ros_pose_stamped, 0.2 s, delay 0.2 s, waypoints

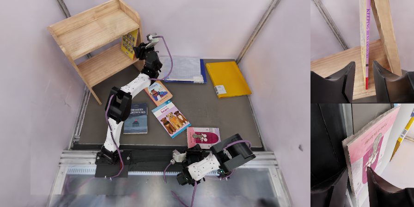R 60 -176 16, 82 -3 -57, 57 -1 82, 29. L 557 168 316, 82 56 16, 58 -75 -32, 27. Camera -153 45 938, 48 2 -88, 1 -100 -2
right_pose: {position: {x: 0.0605, y: -0.1758, z: 0.0161}, orientation: {x: 0.633, y: 0.621, z: 0.319, w: 0.335}}
right_gripper: {position: 0.0292}
left_pose: {position: {x: 0.5572, y: 0.1684, z: 0.3164}, orientation: {x: -0.644, y: -0.089, z: -0.680, w: 0.339}}
left_gripper: {position: 0.0269}

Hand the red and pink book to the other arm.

right_pose: {position: {x: 0.0766, y: -0.1769, z: 0.0071}, orientation: {x: 0.628, y: 0.626, z: 0.324, w: 0.329}}
right_gripper: {position: 0.0236}
left_pose: {position: {x: 0.5569, y: 0.1685, z: 0.3188}, orientation: {x: -0.644, y: -0.086, z: -0.681, w: 0.337}}
left_gripper: {position: 0.0282}
